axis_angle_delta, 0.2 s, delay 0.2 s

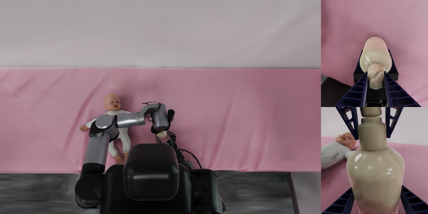R 311 -59 65, 85 51 -10, 52 -86 0, 73. L 307 -59 158, 0 0 -100, 53 -85 0, 32. Camera 79 -49 1236, 34 -1 -94, -1 -100 0

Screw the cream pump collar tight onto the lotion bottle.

right position: 0.0 0.0 0.0; gripper: 3.3
left position: 0.0 0.0 0.0; rotation: 0.09 -0.10 0.99 0.2; gripper: 2.6
